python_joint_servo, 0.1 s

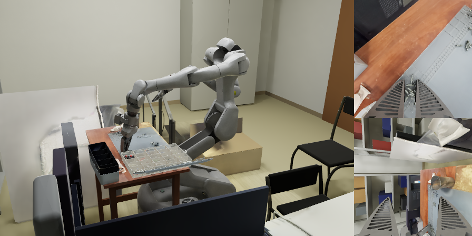R joints -128 17 10 -168 96 -20 -56, 431 -244 241, 93 1 -38, -38 -3 -93, 119. L joints 4 8 95 -29 -50 54 -42, 682 103 14, 19 -20 -96, -71 -71 1, 26. Camera 949 1755 809, -32 -88 -34, -94 34 0
right.servo_j([-2.228, 0.292, 0.179, -2.926, 1.672, -0.349, -0.975])
right.gripper.move(0.119)
left.servo_j([0.064, 0.137, 1.662, -0.514, -0.881, 0.950, -0.734])
left.gripper.move(0.026)

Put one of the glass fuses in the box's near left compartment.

left.servo_j([0.076, 0.134, 1.615, -0.512, -0.816, 0.954, -0.748])
